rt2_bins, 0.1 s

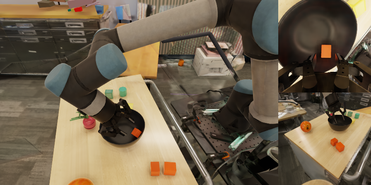R 544 6 80, -54 2 -84, -71 -55 44, 42. Camera 604 360 547, -22 -73 -65, -96 29 0

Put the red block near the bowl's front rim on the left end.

0 125 128 122 128 128 128 128
